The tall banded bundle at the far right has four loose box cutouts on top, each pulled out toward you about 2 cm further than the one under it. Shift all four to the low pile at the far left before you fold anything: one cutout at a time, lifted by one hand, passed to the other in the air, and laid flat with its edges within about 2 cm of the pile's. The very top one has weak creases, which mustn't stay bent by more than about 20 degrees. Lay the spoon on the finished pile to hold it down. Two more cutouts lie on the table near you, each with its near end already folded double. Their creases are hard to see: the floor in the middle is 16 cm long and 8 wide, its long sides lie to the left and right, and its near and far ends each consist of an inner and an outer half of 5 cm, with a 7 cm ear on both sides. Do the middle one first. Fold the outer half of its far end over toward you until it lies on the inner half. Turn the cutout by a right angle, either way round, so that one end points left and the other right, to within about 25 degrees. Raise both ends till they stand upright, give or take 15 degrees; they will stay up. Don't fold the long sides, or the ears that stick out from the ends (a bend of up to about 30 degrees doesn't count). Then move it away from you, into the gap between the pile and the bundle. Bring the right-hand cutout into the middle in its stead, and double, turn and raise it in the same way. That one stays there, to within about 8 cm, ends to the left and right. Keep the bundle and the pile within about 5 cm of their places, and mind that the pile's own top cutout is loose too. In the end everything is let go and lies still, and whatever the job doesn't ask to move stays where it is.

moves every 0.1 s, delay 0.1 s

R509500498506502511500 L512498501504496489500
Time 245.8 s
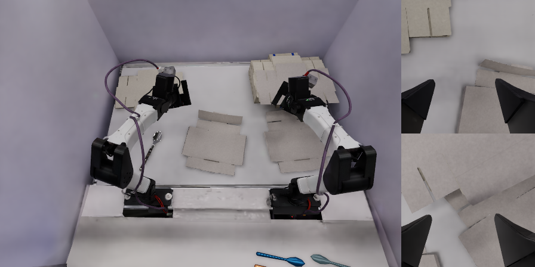C562 R584703388524570567588514454087 L468698395516566573597477500087

R519501496512504521500 L523495502507492479500
R527500494518506530492 L533492504511488469494
R527490498525507535492 L541479507516486463494
R519483505529505537490 L544467512520484459492
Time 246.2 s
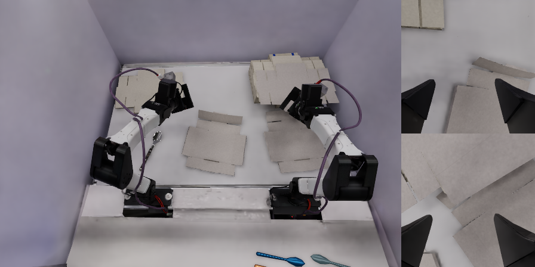C562 R592708383517571569580530449083 L472704393519565574593464507084

R515481508530503538495 L544461515522483457500
R515480509531502538493 L541460517522481456495
R515479508531501538500 L539460517522480456500
R514478507532501537493 L537460517521480456494
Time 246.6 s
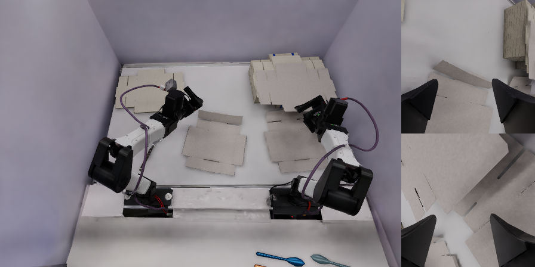C562 R602709381504558581556566450074 L486702393528546584574434512077

R515477507532501536495 L536464517520480456500
R511485508531500534495 L533467516519480456494
R509490508530500531500 L531466514519479455500
R503495510528500525500 L526465512519480457495
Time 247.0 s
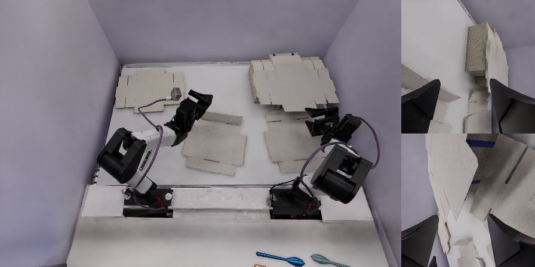C562 R609713381494537593518592465067 L500699396526523594541409511069

R500495511526500519500 L521464510518481460500
R500485511524500510500 L511465509516484467500
R501478510521500504500 L504464509513487474500
R501471508518499498500 L500463509511490481500
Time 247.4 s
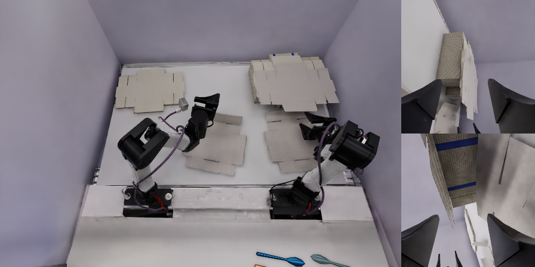C562 R609720382491526596497597474067 L507699396519509598517402506067

R500472505514499496500 L499465508509493486500
R499480502509498497500 L501473505507496490500
R498487501506498498500 L502481504505498494500
R498491500504498499500 L503484503504499495500
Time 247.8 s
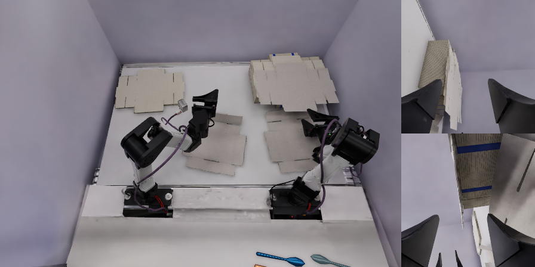C562 R610715384492516598498599484067 L506693398513502599506400501067

R497492500504498499500 L504486503504499496500
R498494500503499499500 L503488503503499497500
R499496500 L502492502
L501497501
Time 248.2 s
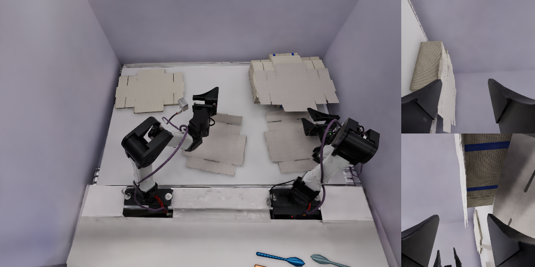C562 R609713384491512599499599488067 L507690398512499599503400498067

hold
hold
R500502500
R500502500
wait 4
R501502506
R501503512501500500500
R502504518
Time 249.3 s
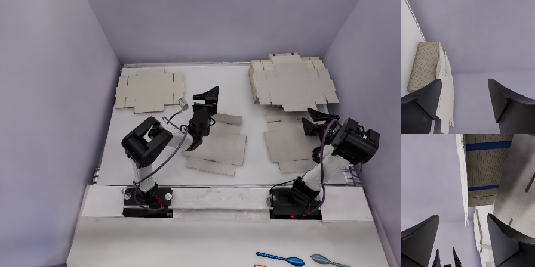C562 R609714384491512599499599488067 L507689398511498599502400498067

R504500523504501499500
R506494526506501498500
R507492526507502497500
R507491520506502497460
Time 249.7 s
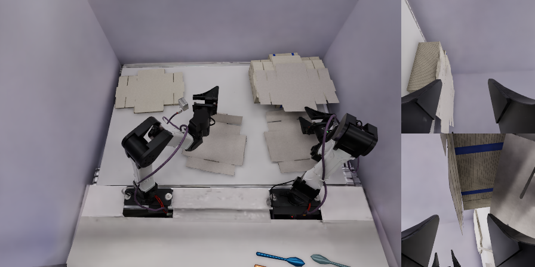C562 R609717389489513599497599487067 L507689398512498599502400498067

R505490513505502497460
R505490508504502498460
R505490506504502498471
R504491506504501498476
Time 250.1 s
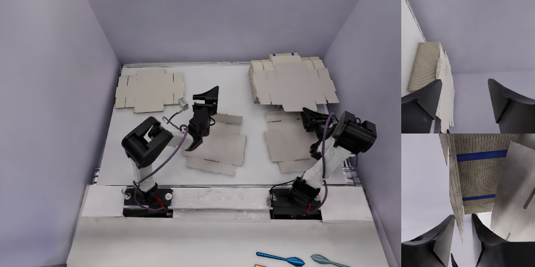C562 R609717391490511599497599489010 L507689398512498599502400498067

R504492506503501498491
R503498505
R502501503
R501501502
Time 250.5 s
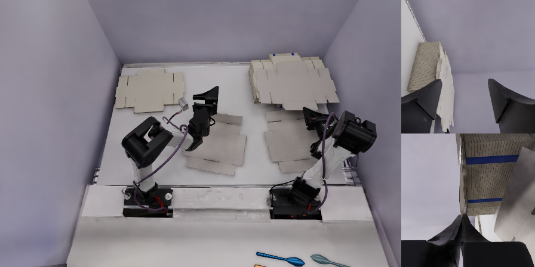C562 R610715393490508599499600492001 L507689398512498599502400498067

R501483500502500500500
R501466499504500500500
R500449498507500500500
R500436498510500499500
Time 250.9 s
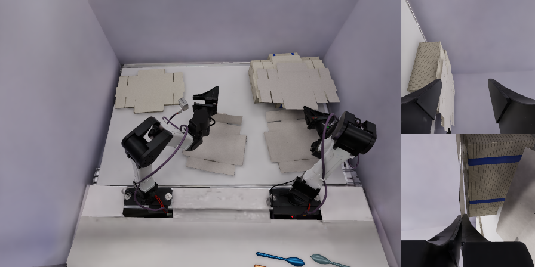C562 R610711393491508599498600492001 L507690399512498599502400498067

R496438498510500499500
R493446499508500501500
R473464503504500501500
R454478506
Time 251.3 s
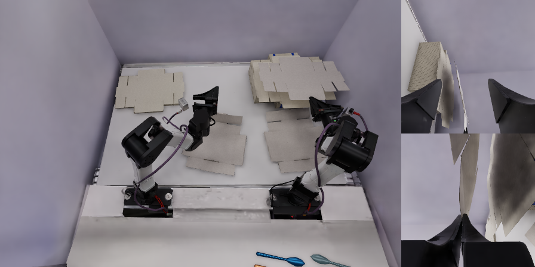C562 R609693393491498600501600502002 L507690399512498599502400498067

R438490509500499501499
R434499508
R438504507499504501499
R442503508499506500499
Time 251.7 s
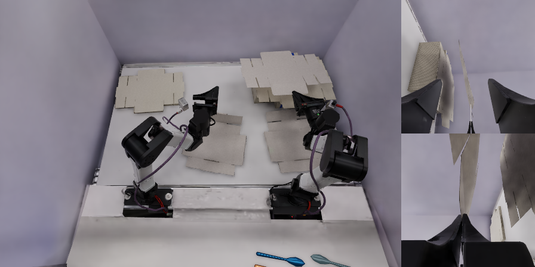C562 R587689396484497599499600503002 L507690399512498599502400498067

R444500508501507499499
R446497509502508499499
R446494511503508498499
R447494515503508498499
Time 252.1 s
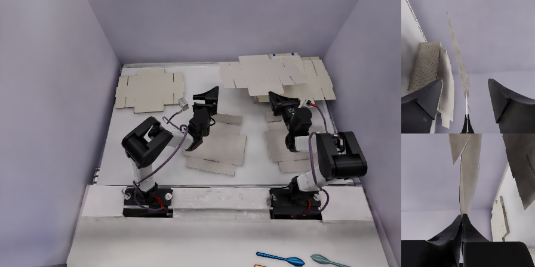C562 R563691398482500598498600499002 L507690399512498599502400498067

R446491517504508498499
R446491517504508499499
R445492516503507499499
R444493516503507499499
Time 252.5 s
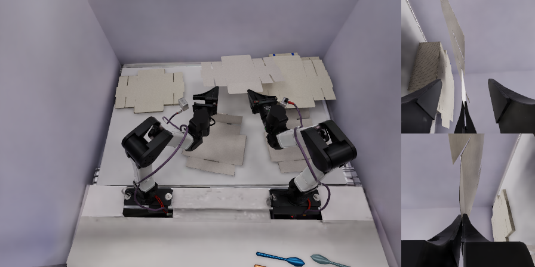C562 R538691402483500599499600500002 L507690399512498599502400498067

R449493515502506499499
R454495513502506499499
R469497510501505498499
R481498508501505498499
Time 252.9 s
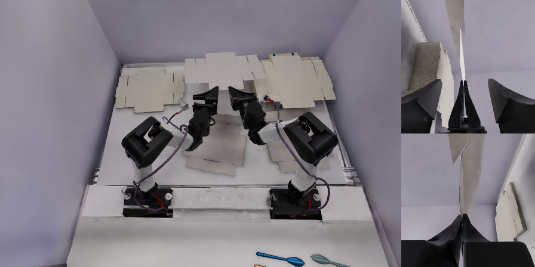C562 R522690405484499599499600501002 L507690399512498599502400498067

R494499506501504498499
R500498504502503498500
R501498503
R500497502
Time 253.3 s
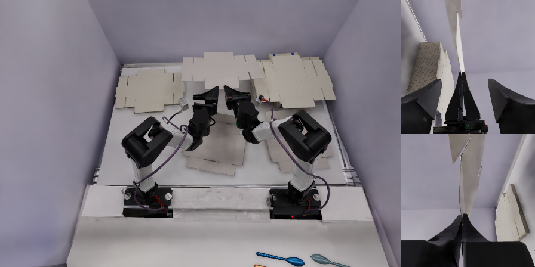C562 R519691406488500599499600500002 L507690399512498599502400498067

R500496501
R499495501
R499494501
R500494501
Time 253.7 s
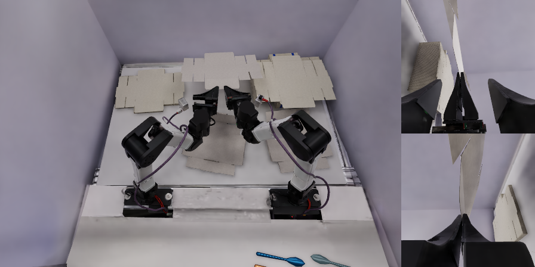C562 R519691407488500599501600500002 L507690399512498599502400498067

R500495501
R500496500
R500497500
hold
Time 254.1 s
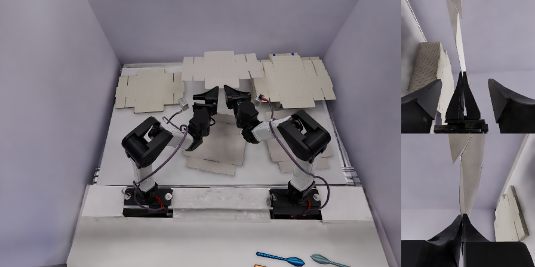C562 R519690407488498599501600502002 L507690399512498599502400498067

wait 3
L500501506
L500502513500501499500
L500502519
L500502522
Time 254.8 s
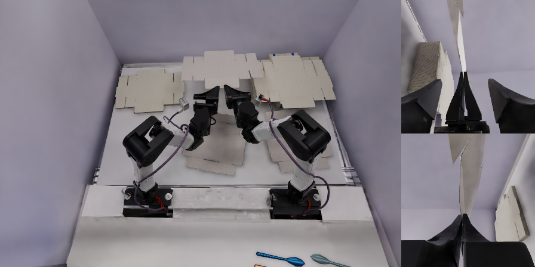C562 R519690407488498599501600502002 L508690400512498599502400498067

L497502524
L497502524500502499500
L499503518500503499500
L499502513500503499500
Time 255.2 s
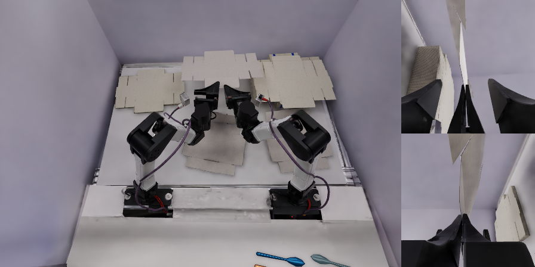C562 R519690407488498599501600502002 L508691406512498599502400498067

L499501507500502499460
L499499504500502498460
L498499503500501498460
L497499503500501498471
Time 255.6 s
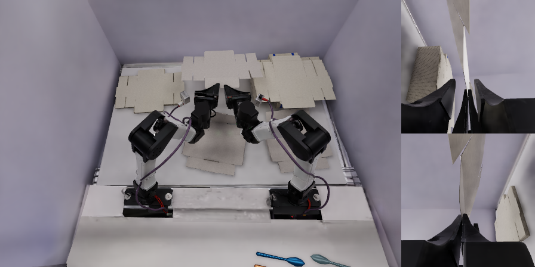C562 R519690407488498599501600502002 L508691408513498599503400498026

L497499503500501498476
L497499503500501498491
L497501503
L497501502
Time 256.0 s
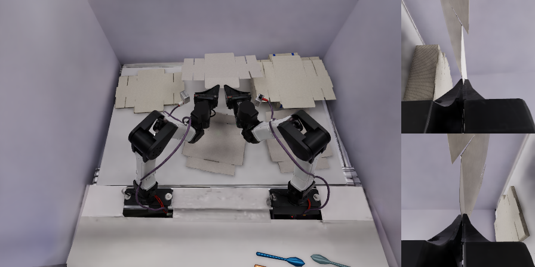C562 R519690407489498599501600502002 L508691408515497599501400497001

L497501502
R499499500500500501520 L496501502
R499500500500499500520 L497501501
R500499500500500500517 L497501501
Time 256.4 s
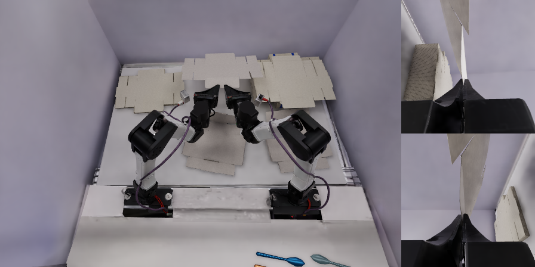C562 R519690407489498599501600502011 L508691409515498599501400498001

L501499498
L504498496
L503498497
L503498497
R503501486500500500540 L502498498
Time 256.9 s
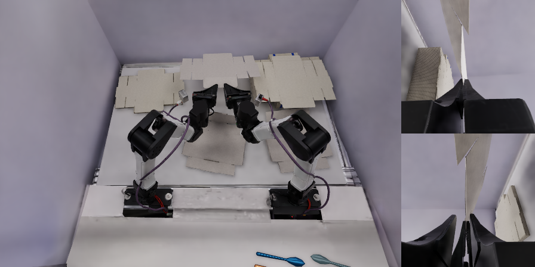C562 R519690407488498599501600502020 L507692410514499599501400498001

R504502472500500500540 L501498498
R521509467498500500535 L495499498
R537515467497501500509 L488501498
R555520477496502501505 L468504498500499500499
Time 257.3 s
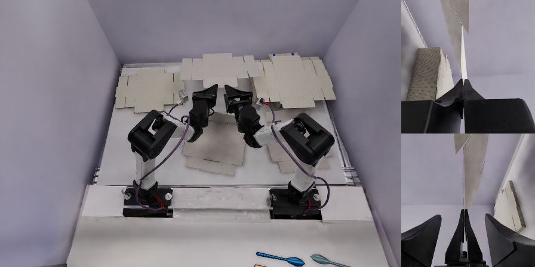C562 R520691400486499599502600501063 L507692410514499599501400498001

R564525483495502501500 L450508498
R566527485494501501500 L432506499
R562527483494499501500 L424495500504500498499
R558526481495497501500 L427488497506502496499
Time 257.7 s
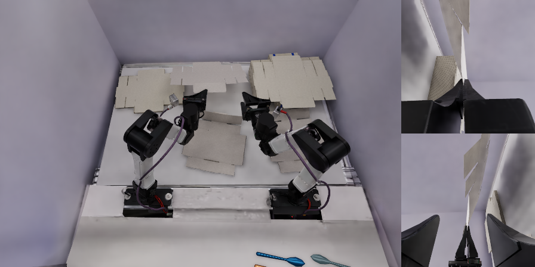C562 R541698395492505600502600495066 L491701410510505599505400505001

R556526481495496502500 L433487495507504496499
R555526481495495502500 L436490494507505497499
R554523482496494502500 L437492494507506498499
R553518484498493502500 L438492493507506498499
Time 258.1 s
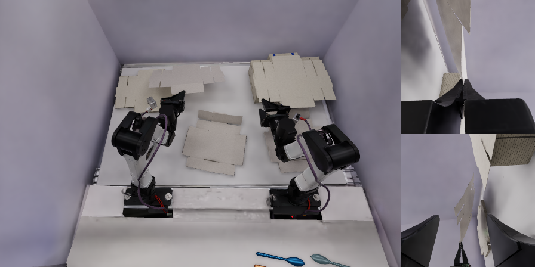C562 R562707392495511599501599489066 L466704411506505600503400505001

R552515486499493501500 L439492493507507499499
R551516489499492500500 L440495493506507499499
R549517490499491499500 L442501493505508500499
R549516492500490499500 L442508492503508500499
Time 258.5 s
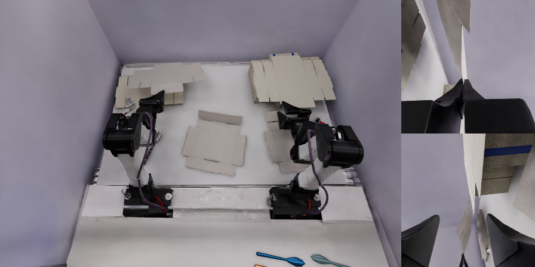C562 R584710390497513599498599487066 L442703411504502600501400502001

R549512496501490498500 L443510493502508501499
R542506499503489497500 L450504495503508501499
R536505498503490497500 L455496498505508502499
R521507497501490497500 L470491499506508502499
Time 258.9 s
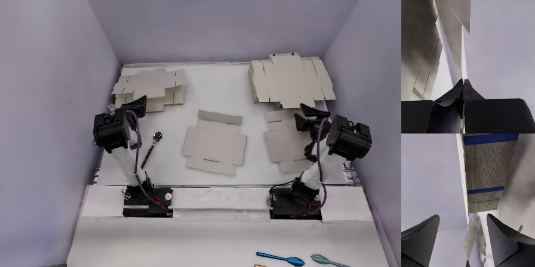C562 R604713390496512599497599488066 L420710410503505600499400505001

R511509496500492498500 L482492498506508502499
R500508496499493499500 L494492498505507502499
R496509496498495500500 L500492499504506502499
R496509496498497500500 L501490499504504502499
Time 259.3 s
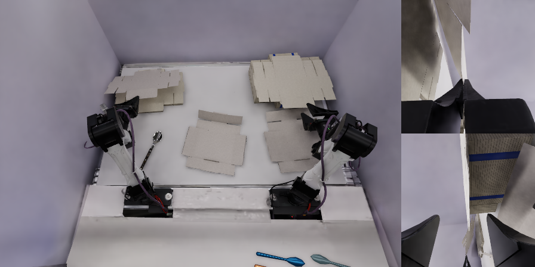C562 R610713390490510599499600490066 L414711410507503600499400503001

R498509497 L500489500504502502499
R499509497 L498490500504502502499
R500509497 L498490500504501502499
R500508497 L498490500504501502499
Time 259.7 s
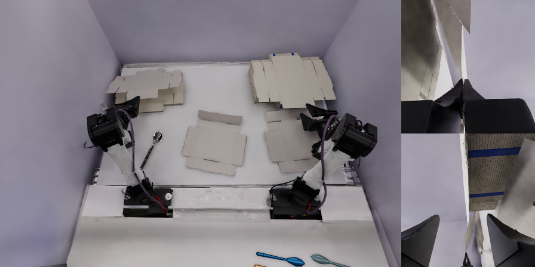C562 R609713390488510599499599490066 L414710410509503600499400503001

R500506498 L498493499503500502499
R499503498 L499495500
R499502499 L499497500
L499498500
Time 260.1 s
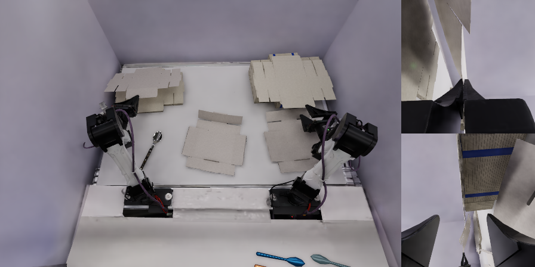C562 R609715390488511599500599489066 L414709410510500600501400500001

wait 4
L502495499499500500499
L504492498
L504501498497501500499
L504512498494501500499
L504532498491500499499
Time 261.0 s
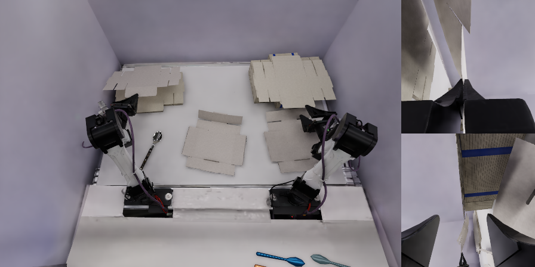C562 R609715389488511599500599489066 L414706410510498600501400498001

L504545498489500499499
L504554498488500498499
L504559498488500498499
L504552498489500499514
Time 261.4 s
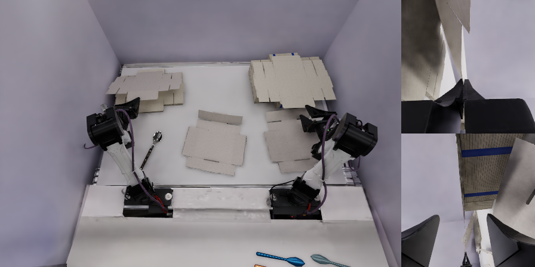C562 R609715389488511599500599489066 L414715410510506599500400506002

L504546499490500500506
L505532501486500500520
L505521502482500500512
L506516501475500499513
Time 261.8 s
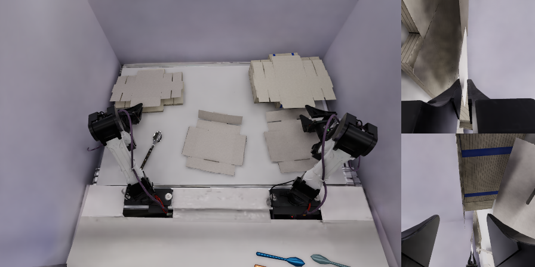C562 R609715389488511599500599489066 L414727409510517598499401517021

L507511499470500499500
R500500505 L509513495466500499500
R500500510501500500500 L511523488461500497500
R500499518502500500500 L511534479457500496500
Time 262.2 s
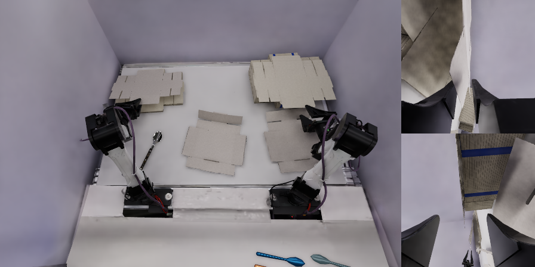C562 R609716389488511599499599488066 L413721412509531595501405531022

R502497526503501500500 L512539471455500495500
R502493529505501499473 L512535462460500495500
R503491526505502499473 L513528455465500496500
R504492518504502500460 L528517456478501497507
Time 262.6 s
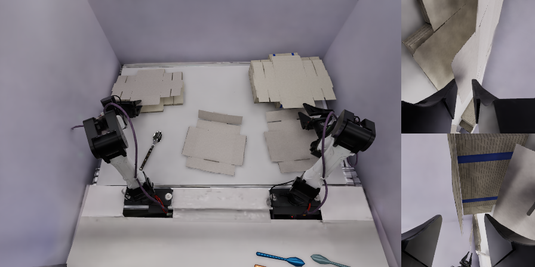C562 R608717395487511599500599489050 L414724409509558581498419558022

R504493512503502500460 L541505462489501498507
R504492509503502500466 L560495472500502499516
R503493507502501500488 L572494478505501498512
R502497506 L574489488510499498519
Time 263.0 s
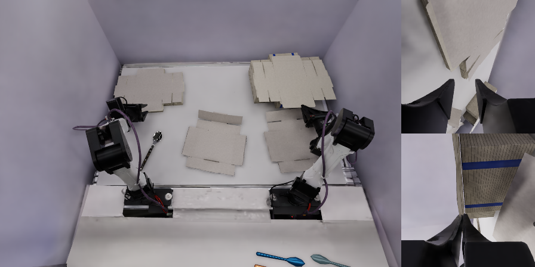C562 R609716397488508599500600491002 L426722400512562577500422563035

R502497506 L569484494514497499512
R502498506 L565480498516495499519
R501499504 L562479499517493499512
R501482501501501501499 L560481500518492499513
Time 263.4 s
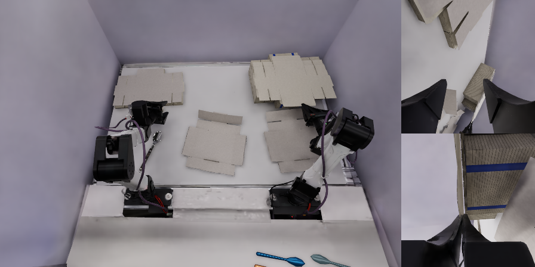C562 R609715398488507599500600493002 L451715398517550585503414550057

R501465498502501501499 L559483499517492499505
R487459498 L557487499517491499500
R474457499503501500499 L557494500516491499500
R450475501 L557499501515491500500
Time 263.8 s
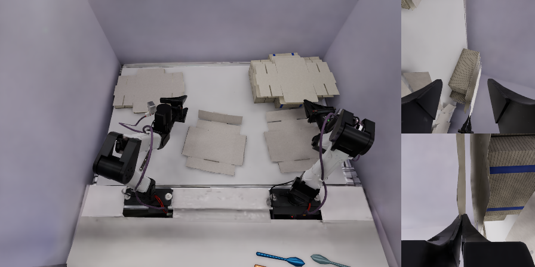C562 R608706399489505599501600495002 L475707398520532593502405532065

R434494501 L558496502516491500500
R428504502497501502499 L556486506517491499500
R431502503498503501499 L554480506518491498500
R437495504501506500499 L539485505514491499500
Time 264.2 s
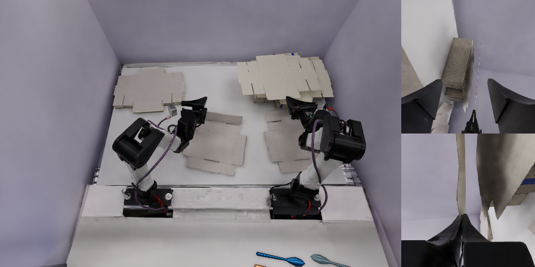C562 R585704400483507598500600493002 L497706397519518596502402518065

R440490505503507500499 L526493503511492501500
R441490505503508500499 L510501501505493503500
R442491507503508501499 L502505500502495504500
R443490510503508501499 L499509499500496504500
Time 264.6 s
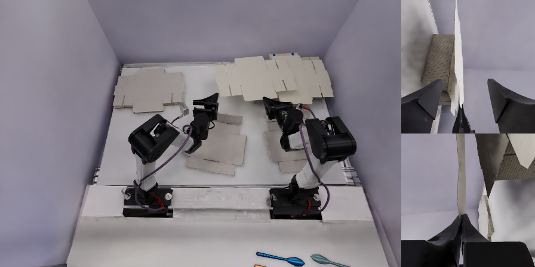C562 R560705401481509598501600491002 L507701398516505599498400506065

R442490514503508501499 L499511499499497504500
R442493513502508501499 L500513499498498504500
R441495513501508501499 L501515498497499505500
R445496512501507501499 L502516498497499505500
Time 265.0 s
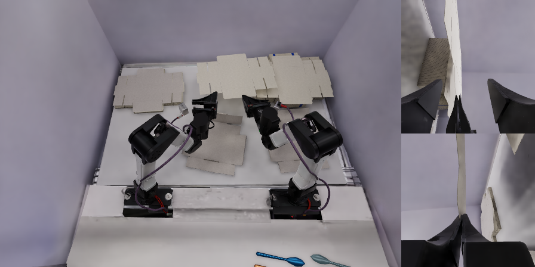C562 R537703403482507598502600493002 L506699399513503599497400504065

R451498511500507501499 L502515498497499505500
R467499509500506501499 L502512498497499504500
R480499507500506501499 L501507498
R494499505500505501499 L500504499
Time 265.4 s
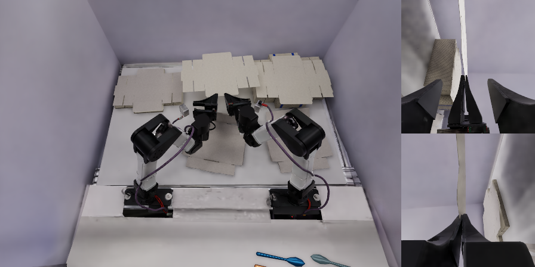C562 R518703405485507599501600493002 L507703398512505599501400505065

R500498504501504501499 L500503500
R502497502
R501496502
R500495501
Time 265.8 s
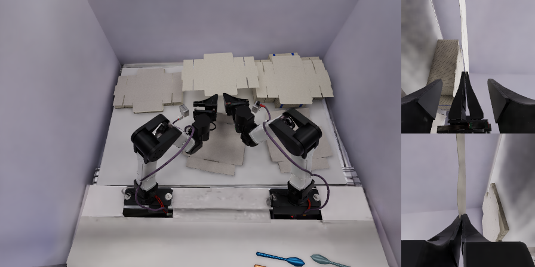C562 R519704406488508599502600492002 L506704398512507599502400506065

R499495501
R499495501
R499495501 L500498500
R499495501
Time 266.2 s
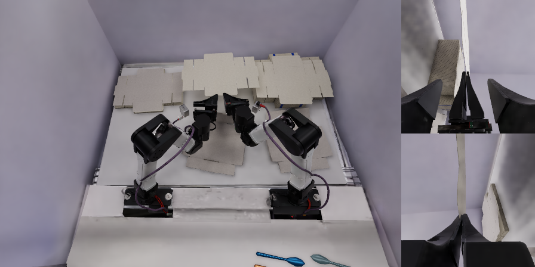C562 R519704407489508599502600493002 L506704398512507599502400507065

R499495500
R499497500
hold
hold
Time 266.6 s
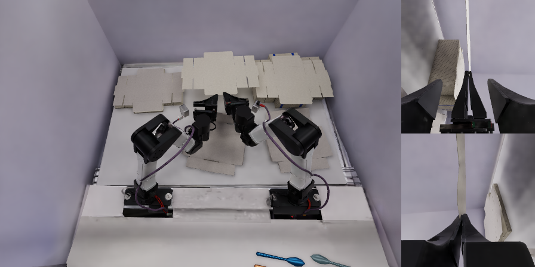C562 R518703407489506599501600494002 L506704398512507599502400507065

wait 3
L500498507
L500498514501501499500
L500499521
L500503524
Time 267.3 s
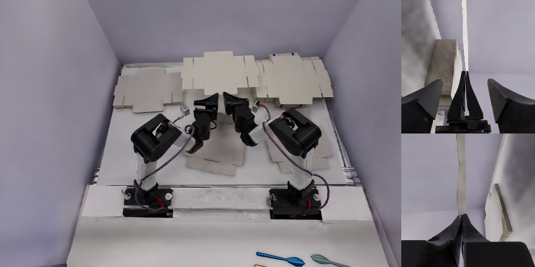C562 R518703407489506599500600494002 L507702400512505599501400505065

L498509526499502502500
L499511526498503502500
L499511520498503503500
L499511514498502503500
